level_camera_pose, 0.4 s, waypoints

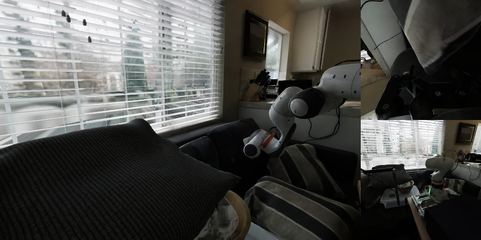R 535 486 1194, 46 35 82, -40 90 -16, 87. Camera 376, 0 20 98, 100 2 0
R634621549546535582460590484087

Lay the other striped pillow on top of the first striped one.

R636626555544536582458589483087
